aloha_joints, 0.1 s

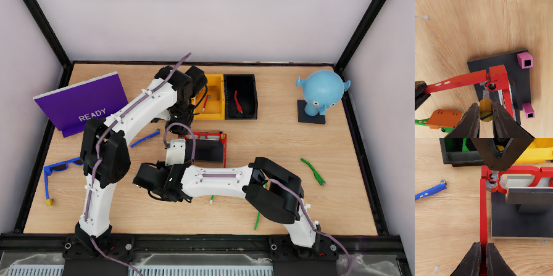R joints 73 117 82 -34 50 64, 255 79 106, 81 -1 -59, -1 -100 0, 5. L joints -35 121 114 -82 1 -111, 330 65 144, 0 -1 -100, 97 -25 0, 12. Camera -164 -6 964, 50 -1 -87, 0 -100 1
[-0.606, 2.113, 1.982, -1.438, 0.018, -1.938, 0.12, 1.273, 2.046, 1.439, -0.596, 0.876, 1.111, 0.06]

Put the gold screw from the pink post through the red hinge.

[-0.601, 2.128, 2.004, -1.450, 0.015, -1.926, 0.00, 1.268, 2.046, 1.440, -0.601, 0.881, 1.111, 0.00]
